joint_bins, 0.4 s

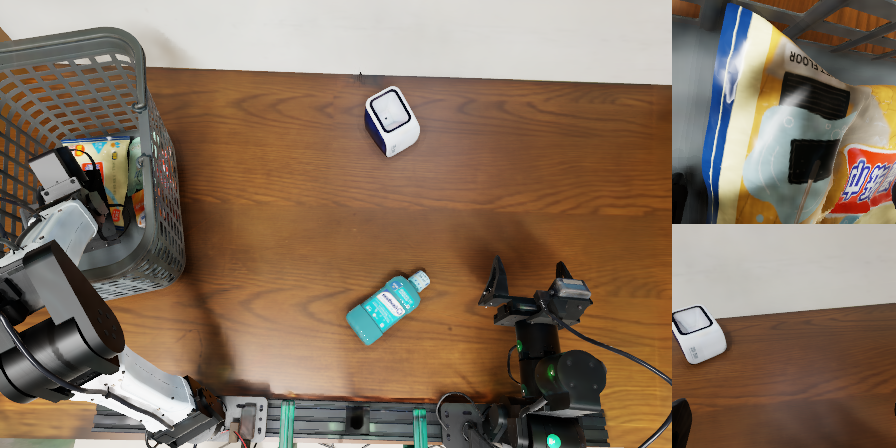R joints -5 1 0 -4 -1 3, 243 -265 188, 99 -6 -9, -6 -100 -3, 97. L joints 31 109 64 -14 -13 -76, 360 516 71, 32 46 -83, 86 23 46, 96. Camera 69 44 819, 35 0 -94, 3 -100 1

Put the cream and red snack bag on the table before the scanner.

128 128 128 128 128 128 255 129 137 133 131 128 128 254
